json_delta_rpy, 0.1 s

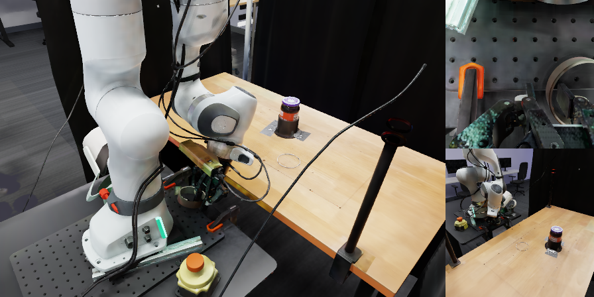R 162 -11 16, -42 3 -90, -1 100 4, 33. Camera -192 -560 674, 50 64 -58, 78 -62 0

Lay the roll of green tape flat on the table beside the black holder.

{"arm": {"position": {"x": -0.5, "y": 0.2, "z": -0.2}, "grip": 0.37}}
